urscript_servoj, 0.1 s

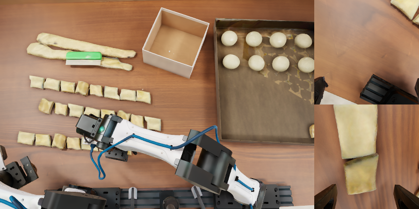R joints 68 127 99 -61 1 -11, 169 143 45, 1 0 -100, 98 -20 1, 62. L joints 77 66 49 -66 8 46, 67 433 128, 17 8 -98, 50 -87 1, 94. Camera 38 27 919, 29 0 -96, -2 -100 -1
servoj([1.1820, 2.2162, 1.7264, -1.0646, 0.0206, -0.2006]) # right
rq_move(88) # right
servoj([1.3396, 1.1503, 0.8570, -1.1477, 0.1379, 0.8089]) # left
rq_move(0) # left

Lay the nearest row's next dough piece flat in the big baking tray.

servoj([1.1926, 2.2257, 1.7393, -1.0790, 0.0169, -0.1833]) # right
rq_move(84) # right
